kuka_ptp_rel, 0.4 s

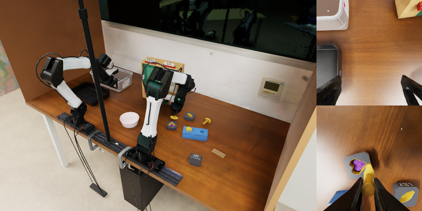R joints 0 108 81 -66 -14 -106, 340 -210 98, -4 24 -97, 96 26 2, 18. L joints 0 67 50 -43 -1 -1, 290 247 163, 50 1 -87, 0 -100 -1, 87. Camera -598 -742 901, 67 47 -57, 57 -82 -1

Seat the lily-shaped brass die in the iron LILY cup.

R: PTP_REL {A1 -1.21, A2 5.07, A3 7.77, A4 0.88, A5 3.38, A6 15.10}
R: GRIP(0.0)
L: GRIP(87.2)
